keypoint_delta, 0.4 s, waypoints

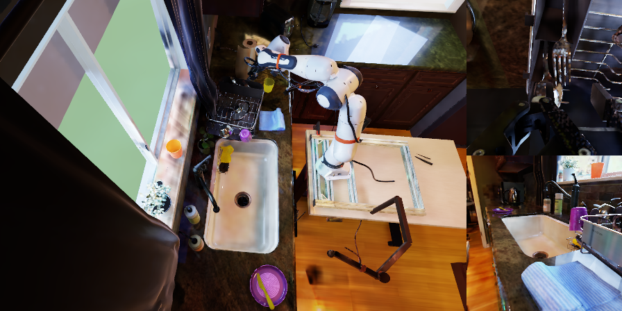R 103 1190 1193, -49 87 10, -16 2 -99, 45. Camera 1428, 0 89 47, 100 0 0

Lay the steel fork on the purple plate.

R473560509503502505499501497
